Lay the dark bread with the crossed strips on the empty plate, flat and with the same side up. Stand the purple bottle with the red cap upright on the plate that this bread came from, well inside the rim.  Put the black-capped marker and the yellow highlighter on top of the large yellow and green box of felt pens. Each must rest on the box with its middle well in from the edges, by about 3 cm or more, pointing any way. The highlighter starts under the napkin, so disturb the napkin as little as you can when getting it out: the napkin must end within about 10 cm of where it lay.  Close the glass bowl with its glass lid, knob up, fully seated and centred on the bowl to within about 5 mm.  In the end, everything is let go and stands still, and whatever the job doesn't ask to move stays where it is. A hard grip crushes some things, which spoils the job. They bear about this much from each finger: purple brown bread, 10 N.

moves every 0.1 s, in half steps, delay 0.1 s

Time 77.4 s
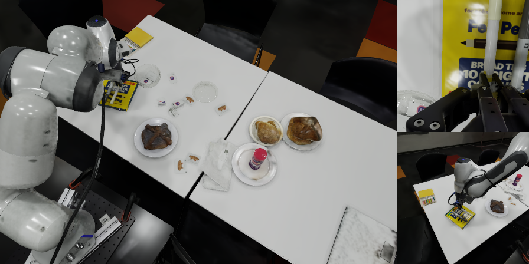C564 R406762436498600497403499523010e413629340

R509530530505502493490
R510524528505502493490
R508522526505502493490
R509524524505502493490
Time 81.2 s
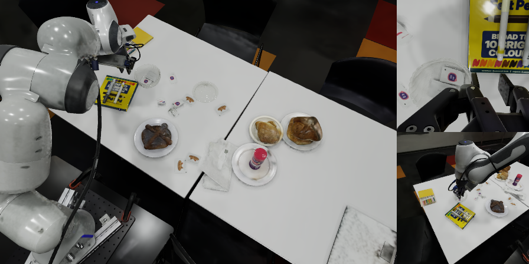C564 R420743441505600501404504528036e414622334

R686488474508524506505
R686494483511524505500
R683492495514524504500
R684486504514524502500
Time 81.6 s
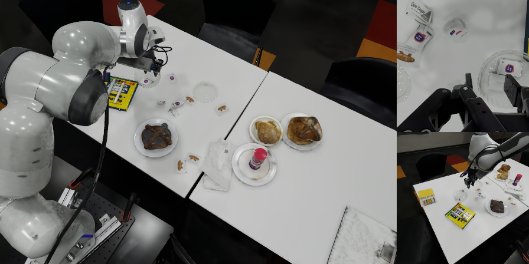C564 R449738434506600503408505539045e421619328

R685488511516524503500
R687492516517524501500
R691500518514524502500e558564517
R675516520514522502500
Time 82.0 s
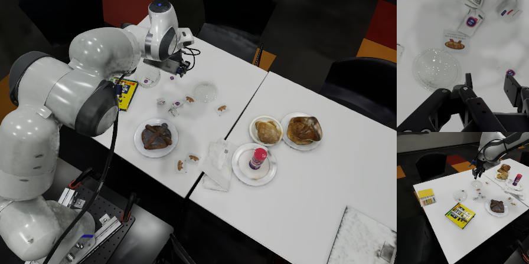C564 R478734430510599507414505551045e428621325

R658530523512518503500
R602548527509512504500
R557560529507506505500
R524552530507502505500
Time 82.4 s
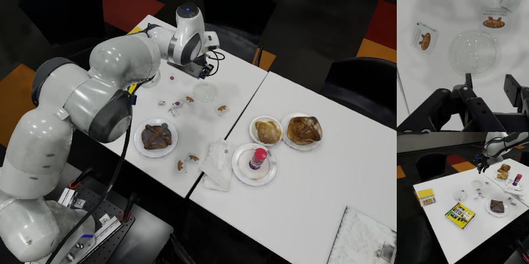C564 R500736429512599509419504559045e434628326

R511538531507502505500
R510522528507500503500
R510514528507500503500
R510512526507500503500
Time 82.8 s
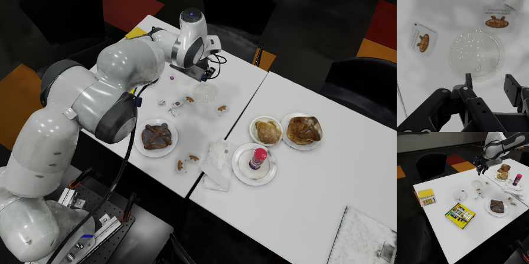C564 R500739430511599509419504559045e436631327

R508514526507500503500
R508516521505500502500
R506514516
R505510509
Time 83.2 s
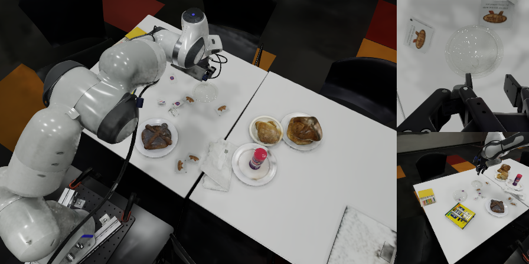C564 R500740432510599511419501559045e436632328

R505502504
R502498501
R501494498
R500496496
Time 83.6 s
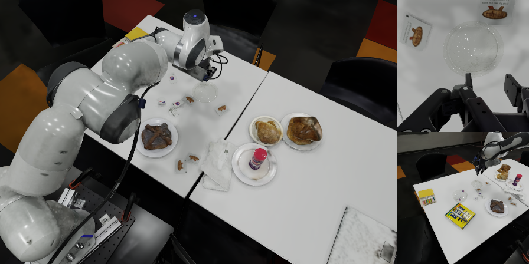C564 R501741433510599512419500559045e437634329

R498498495
R498498495
R498498495
R496498494
R496498494
R496498494
R501510494
R504522495
R511550496500502500500
R515570500
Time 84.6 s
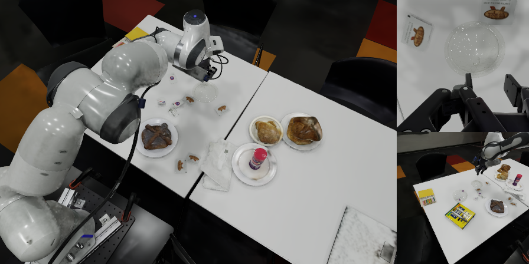C564 R502742433510599512419501559045e437635329

R515572506
R514572513
R514562517
R515550520
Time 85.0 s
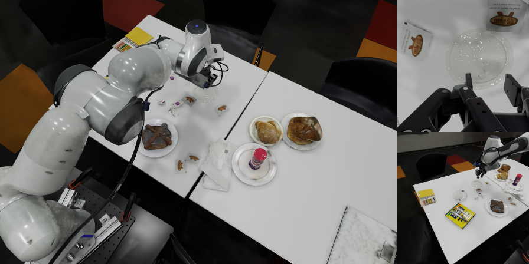C564 R502751431509599511420501560045e439639331

R515542520
R515536520
R514528517
R514524517
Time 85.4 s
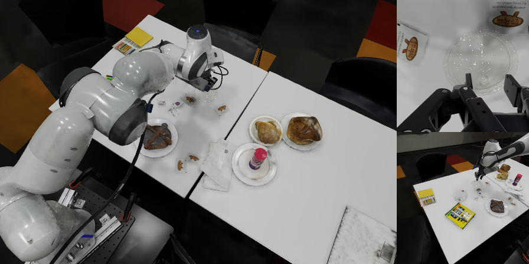C564 R503756432509599511420500560045e440643332

R512524516
R512526516
R513528515
R513526515
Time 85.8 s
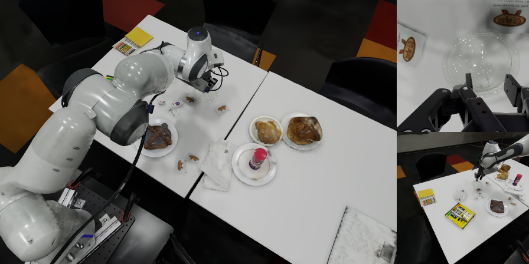C564 R503759432509599511420500560045e440645333

R513520515
R512514512
R512510512
R512508512
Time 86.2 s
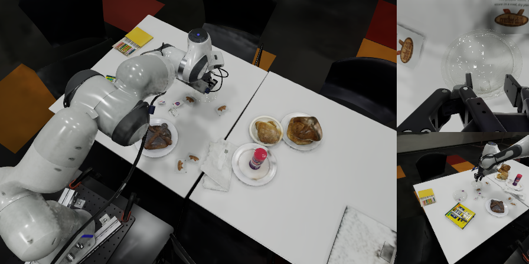C564 R503760433509599511420500560045e440646333

R510508511
R509510508
R508508506
R505506504
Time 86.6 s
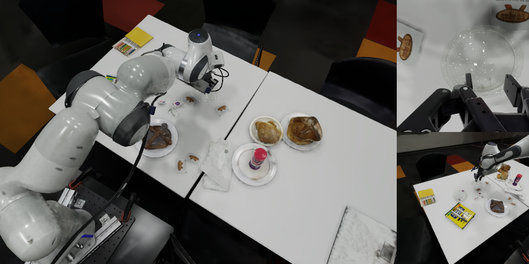C564 R504761434509599512420500560045e440647334

hold
hold
R498496499
R498496499
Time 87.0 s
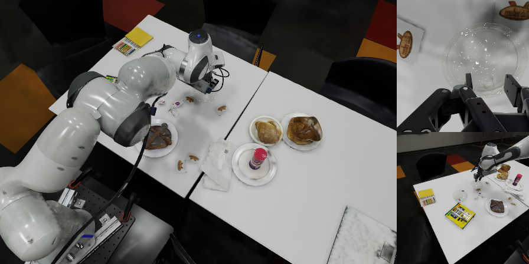C564 R505762434510599512419501559045e441649334

R496498498
R496498498
R496498498
R496498498
R497498497
R497498497
R497498497
R497498497
R497498497499502502460
R500498496499502502460
R500498496497502501460
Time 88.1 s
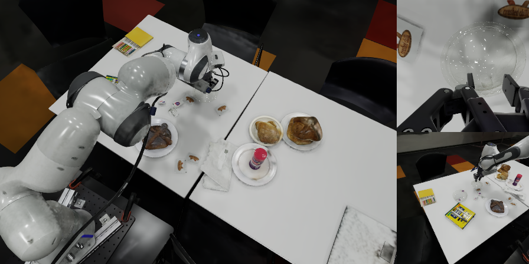C564 R505762435510599513419501559037e441649334

R500498496497502501468
R498498495497502501477
R499498497497500501484
R499498497499500502484
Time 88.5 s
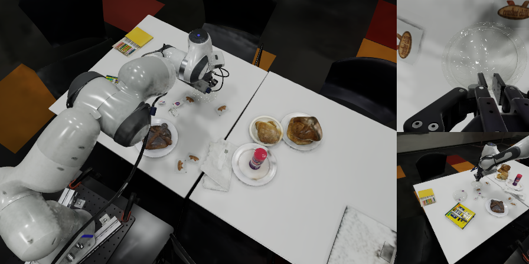C564 R505762435510599512420501560016e441649334

R499498497500500500484
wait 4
R500488500
R500476500
R500440500
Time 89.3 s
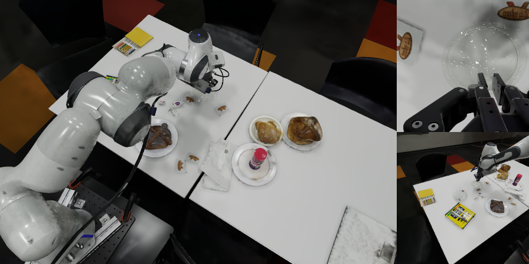C564 R505761434510599512420501560016e441648334

R498410499
R471378502500494500490
R440362507499486502490
R388394512499474502490
